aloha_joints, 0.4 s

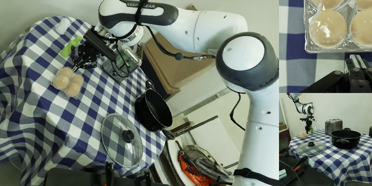R joints 17 50 5 -87 8 118 29, 566 266 37, -36 9 -93, 23 97 1, 0. Camera 6 495 508, 63 -63 -45, -14 -67 73
[0.290, 0.876, 0.089, -1.511, 0.140, 2.062, 0.507, 0.00]

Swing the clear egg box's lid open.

[0.304, 0.659, 0.102, -1.750, 0.137, 2.108, 0.516, 0.00]
